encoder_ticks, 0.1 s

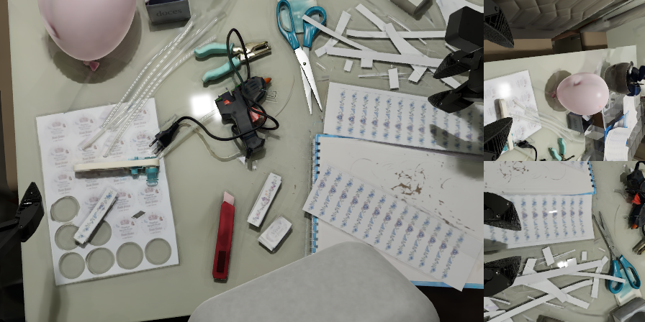R joints -13 -47 12 -103 18 42 80, 444 -339 84, 17 34 -92, 91 -42 1, 37. L joints 19 11 29 -153 -15 75 -56, 375 343 202, 77 -21 -60, -27 -96 0, 92. Camera 140 35 1111, 22 -3 -98, -16 -99 0
1898,1515,2181,873,2250,2527,2961,37,2268,2172,2378,304,1881,2896,1410,92

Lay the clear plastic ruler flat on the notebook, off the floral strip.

2008,1502,2116,768,2244,2581,2945,38,2268,2172,2378,304,1881,2896,1410,92
